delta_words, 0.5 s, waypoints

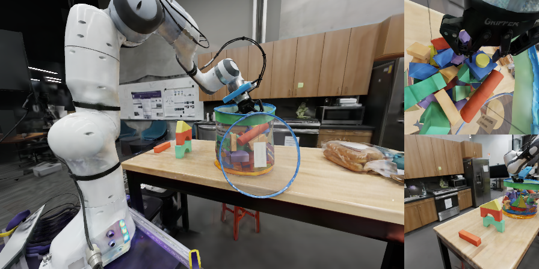R 249 106 699, 36 88 -31, 75 -47 -47, 62. Camera 308, -1 21 98, 100 4 0

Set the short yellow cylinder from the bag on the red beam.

R down 3 near 2 tipaway 1 tipright 2 close 1
